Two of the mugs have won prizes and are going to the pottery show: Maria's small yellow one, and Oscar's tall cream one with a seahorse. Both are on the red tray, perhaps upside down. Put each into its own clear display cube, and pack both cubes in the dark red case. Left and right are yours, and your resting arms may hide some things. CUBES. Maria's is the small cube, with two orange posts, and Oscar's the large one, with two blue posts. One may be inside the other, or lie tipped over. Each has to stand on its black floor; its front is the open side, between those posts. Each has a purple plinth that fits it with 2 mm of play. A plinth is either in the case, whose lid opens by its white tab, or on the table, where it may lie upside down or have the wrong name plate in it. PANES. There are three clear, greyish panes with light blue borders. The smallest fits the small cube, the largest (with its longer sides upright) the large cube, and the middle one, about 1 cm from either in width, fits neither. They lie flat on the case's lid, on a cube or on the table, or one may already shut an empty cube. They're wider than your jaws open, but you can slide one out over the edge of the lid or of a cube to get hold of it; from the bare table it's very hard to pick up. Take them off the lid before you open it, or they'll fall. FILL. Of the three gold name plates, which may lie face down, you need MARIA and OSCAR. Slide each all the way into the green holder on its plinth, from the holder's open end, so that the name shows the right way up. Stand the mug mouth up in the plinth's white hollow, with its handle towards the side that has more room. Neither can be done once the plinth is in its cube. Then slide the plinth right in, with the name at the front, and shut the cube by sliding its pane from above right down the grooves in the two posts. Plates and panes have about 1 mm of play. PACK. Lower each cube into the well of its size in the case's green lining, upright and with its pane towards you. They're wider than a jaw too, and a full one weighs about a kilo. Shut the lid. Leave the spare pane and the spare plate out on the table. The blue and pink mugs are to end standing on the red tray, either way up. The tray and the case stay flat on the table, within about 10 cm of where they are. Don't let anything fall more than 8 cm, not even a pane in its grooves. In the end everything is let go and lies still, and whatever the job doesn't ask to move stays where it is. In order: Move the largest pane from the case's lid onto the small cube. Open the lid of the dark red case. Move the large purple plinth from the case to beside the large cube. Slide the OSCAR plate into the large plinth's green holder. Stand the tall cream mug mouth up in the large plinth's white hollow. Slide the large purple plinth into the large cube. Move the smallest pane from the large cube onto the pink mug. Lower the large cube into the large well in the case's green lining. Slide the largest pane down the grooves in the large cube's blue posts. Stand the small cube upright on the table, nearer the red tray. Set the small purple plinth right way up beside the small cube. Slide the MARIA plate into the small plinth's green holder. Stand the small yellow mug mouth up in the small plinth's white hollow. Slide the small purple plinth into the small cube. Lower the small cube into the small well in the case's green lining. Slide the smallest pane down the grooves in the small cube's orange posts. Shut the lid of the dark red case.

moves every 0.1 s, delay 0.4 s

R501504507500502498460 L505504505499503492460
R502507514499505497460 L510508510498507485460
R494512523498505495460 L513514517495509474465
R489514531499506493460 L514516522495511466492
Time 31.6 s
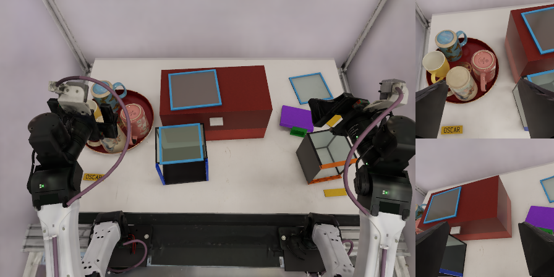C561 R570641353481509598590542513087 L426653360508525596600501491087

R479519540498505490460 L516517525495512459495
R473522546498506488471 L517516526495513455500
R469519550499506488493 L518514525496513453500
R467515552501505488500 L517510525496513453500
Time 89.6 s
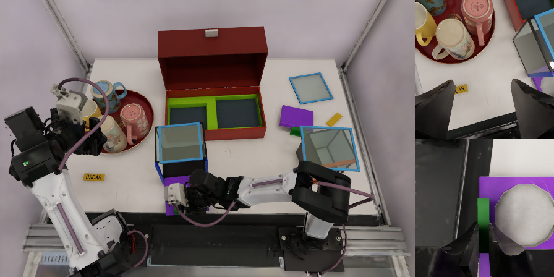C561 R477735316424564493489498599012 L418669352521558579597499475070

R500501501500501500516
hold
R501499498
R501499497
R501499497
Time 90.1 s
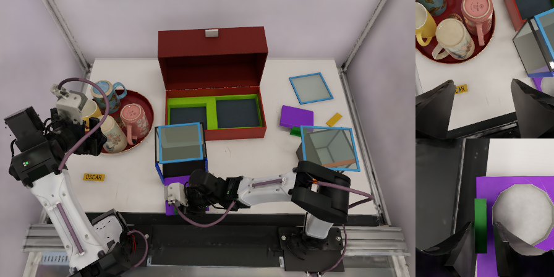C561 R476735317424565495491497600027 L418669352521558579597499475070

R501499497
R501499497
R501499498
R501499498
R501499498
R501499498
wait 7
R507494498499499500500 L496511499495493497491
R513490496498499499500 L492521498490487494491
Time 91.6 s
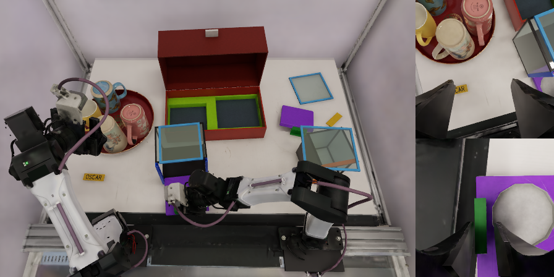C561 R476735317424565495491497600027 L418669352521558579597499475070

R520485496498498499500 L486530500485478492493
R523483499 L481532502483472490500
R528483503499500498500 L479535503481465489500
R530484505499501497500 L476538502480460488500
R532476511500511500500 L476543500480456489500
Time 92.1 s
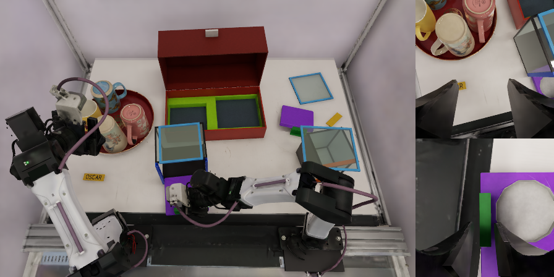C561 R479733315424565493490498599027 L417672352518561577598496480061

R532468516500521503500 L475544499481453491500
R531459517498532508500 L474545499483451494500
R527452520497540511500 L473542499485450497500
R525446522496545514500 L471543500488448501500
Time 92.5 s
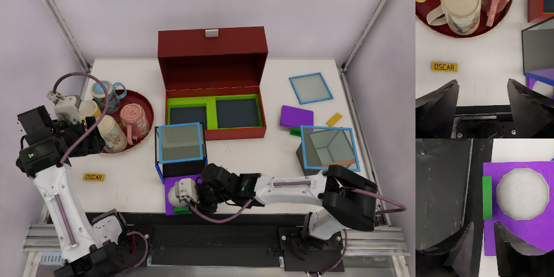C561 R486725315423563493491500600027 L413682352505573568598484509061

R524443524495548516500 L470544500490447504500
R527445525495550516500 L470544500494446508500
R529446529494552515500 L469543501497446512500
R529441530495552516500 L468543502501447516500
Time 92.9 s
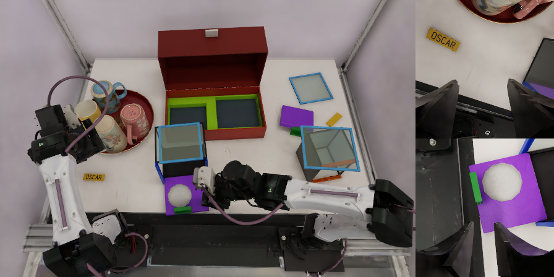C561 R494710318416553512515501599027 L408697351487586550585483550061

R529434530496552518500 L467542503504448520500
R526439527497548517500 L467543502508451523500
R524446524498544515500 L468543502511454526500
R517460522499535512500 L469535500509466522500
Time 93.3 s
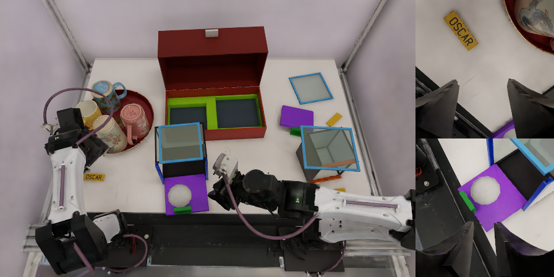C561 R501694319420542542551512585027 L403713350466590528555494583061

R511471519500528508500 L469526499507477517500
R508484516501520504500 L473512500505486510500
R505489512501514502500 L478505498502492506500
R504491510502510501500 L484501496499494505500
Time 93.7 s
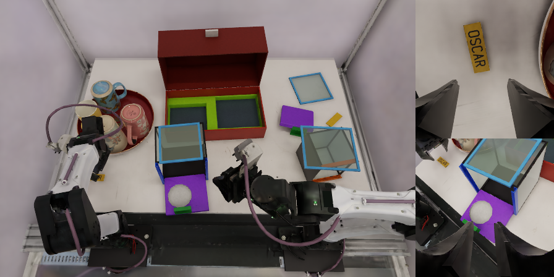C561 R505676322433531568575528561027 L398729349445583509519501598061

R502492508502507500500 L489500494498497504500
R501491507503506500500 L492500493497498504500
R500491507503506500500 L493499492497498504500
R500492506503505500500 L493499491496498504500
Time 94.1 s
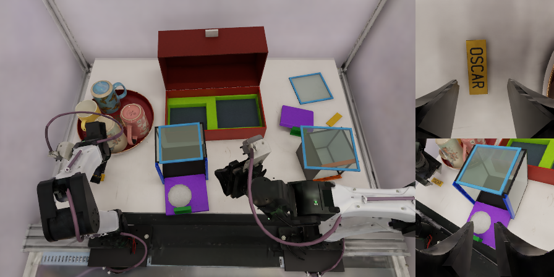C561 R507672324443530576581533548027 L393735350439579506506497600061

R500495504502503500500 L493500490496498504500
R501498502 L494500490496498504500
L495500491496498503500
L497499494497499502500
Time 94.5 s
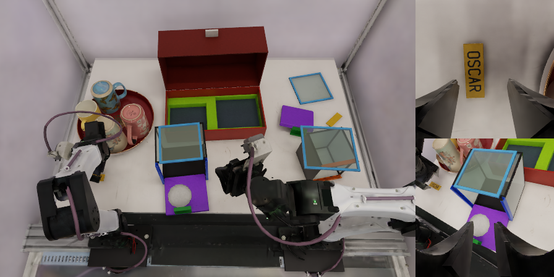C561 R507671326446528579583532545027 L392735351439579507506496600061

L498500496
L499500497
hold
hold
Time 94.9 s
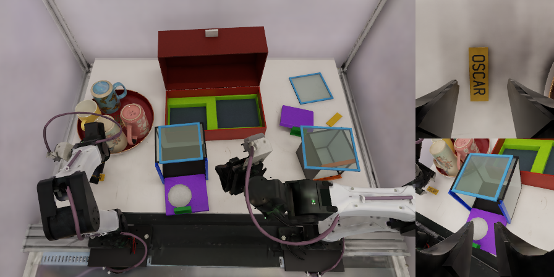C561 R507670326448528581584532544027 L391735350436577504504498600061

hold
hold
hold
L496505504502500500500
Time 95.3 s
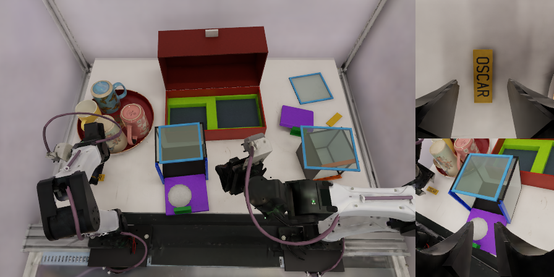C561 R507670326448528581584532544027 L390735349436576503504499600061

L492508507
L491509508503501500500
L492510509503502500500
L493508509504502500500
L494508509504502499500
L495508508503501499500
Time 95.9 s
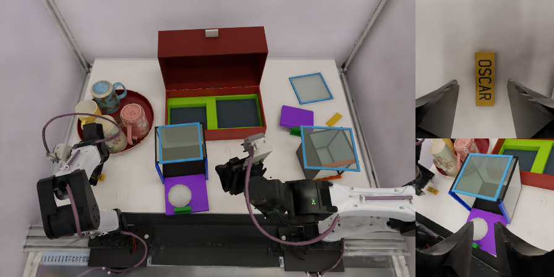C561 R507670326448528581584532544027 L389737348436576501503501600061

L496508507503501499500
L497508506503502498500
L498508505503501498500
L499506505503501498500
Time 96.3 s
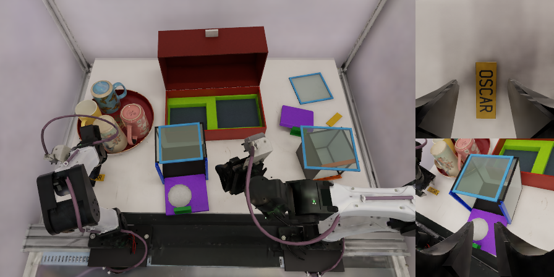C561 R507670326447527580584532544027 L386739348435576501503502600061

L501504508503502498500
L503504507503502498500
L503504506503502498500
L503504506503502497500
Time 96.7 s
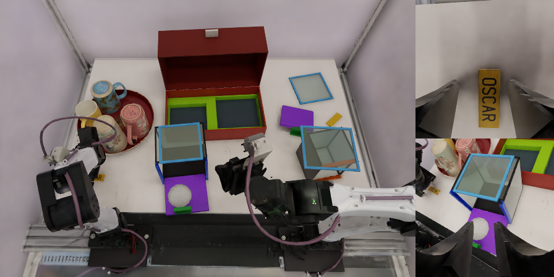C561 R507670326447527580584532544027 L385741347435576500503502600061

L503504505503501497500
L504503505502501497500
L504503503
L504503502
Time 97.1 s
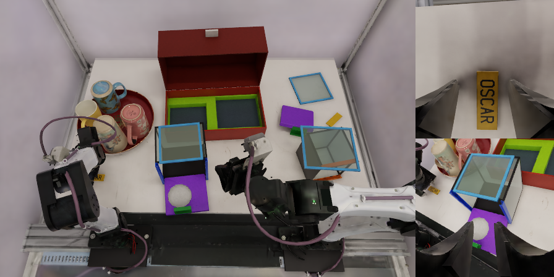C561 R507670326447527580584532544027 L384741348434575501503502600061

L503503502
L503503501
L503502500500501499460
L503502500500501499460
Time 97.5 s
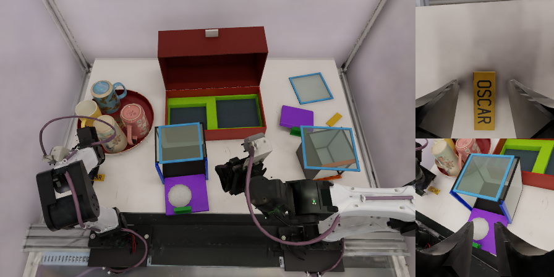C561 R507670326447527580584532544027 L384741349435576502504500600061

L503503499500500499460
L503502498499500499475
L503502498499500499475
L503502498499500499475
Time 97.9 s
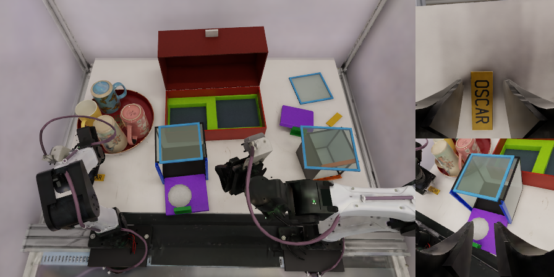C561 R507670326447527580584532544027 L384741350435576503504499600038

L503502498
L503502498
L503502498
L503502498
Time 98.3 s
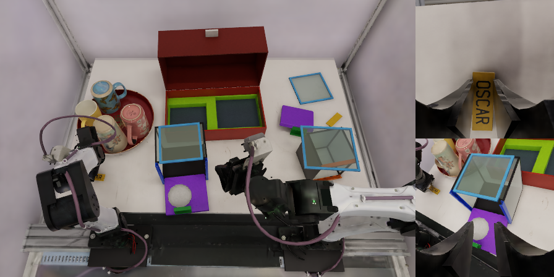C561 R507670326447527580584532544027 L384741350435576504505499600025

L503502498
L503502498
L503502498
L503502498
R490506505500499501516 L503493497
R480511511500497503516 L504483495498500498490
R470522521501496503512 L513469498501504497490
R463530530501496502500 L520455502505507496490
R461532536501496501500 L534444511514514495490
R460530538501496501500 L547441516521520493490
R468510535502496502500 L556437520527523492490
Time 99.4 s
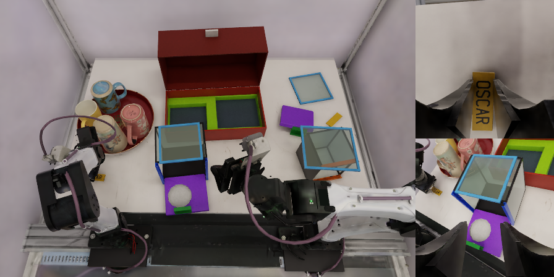C561 R504673329446527580583533545043 L386741348437578502505502600025

R475493531502497504500 L558433522530524491490
R484483521502498504500 L558433522530524491490
R488478516501500505500 L558433523530523490490
R490479509501500505500 L560427526532524490490
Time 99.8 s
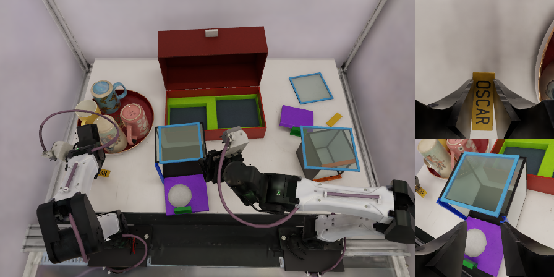C561 R495686341448530580585530544043 L397726352444578527522482596025

R492484506501500504500 L560421528535524490490
R494489504 L561417527537524489490
R495490504 L561412527539524488490
R495489504 L563416524539524487490
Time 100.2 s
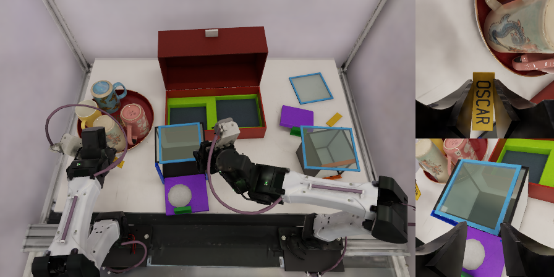C561 R493685346448530580585530544043 L412712356460572557540458582025

R495489504 L566419522538524486490
R496489503 L569423519538522486490
R497492502 L570429516537521485490
R498496501 L572438510536521485490
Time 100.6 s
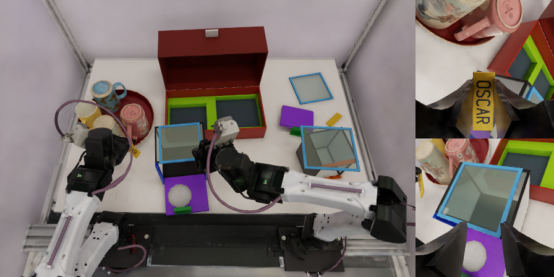C561 R492684346448530580584530544043 L430698362484557581554436555025

L571441505536519484490
L568447501532519484490
L564450498530519485490
L546457500524514487490
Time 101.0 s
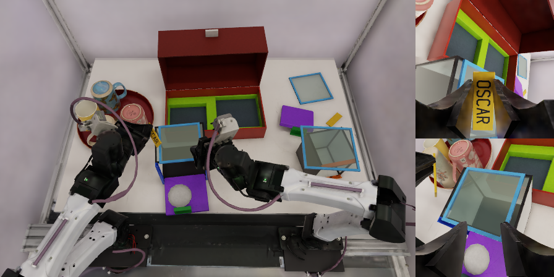C561 R491682347447528580584532544043 L455683366518529594556419514025

L534465500519510490490
L519464498516506491490
L510465497513503492490
L504468497511502493490
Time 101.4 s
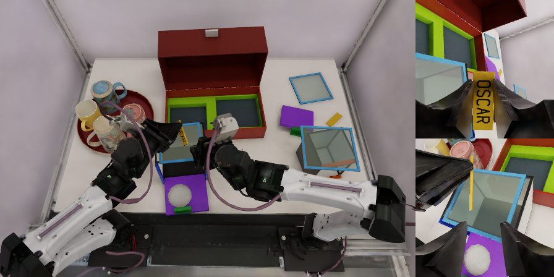C561 R491682347447528580584532544043 L474682367537514592552415492025

L502472497509501494490
L502476497508501495490
L502478497507501495490
L502480497506501496490
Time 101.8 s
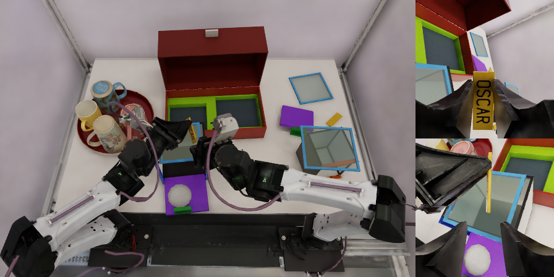C561 R491682347447528580584532544043 L480680368542505591548414482025

L501485497504501497490
L500489498503500498490
L499492499
L500495500
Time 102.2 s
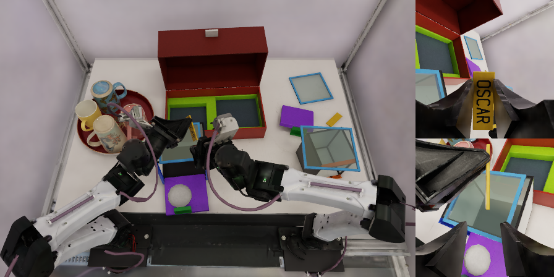C561 R491682347447528580584532544043 L481676368543499590545414478025

L500498501
hold
hold
R499500505500500498500
